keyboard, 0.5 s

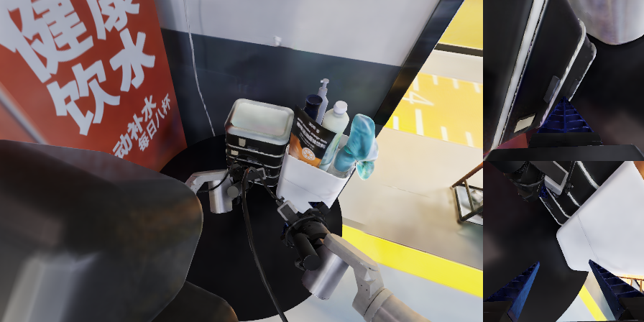R 181 743 342, -7 66 75, 73 -48 49, 99. L 16 840 552, 33 69 64, 24 59 -77, 0. Camera 895, 0 80 60, 100 0 0

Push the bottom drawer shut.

L> a25 r18 s38 z34
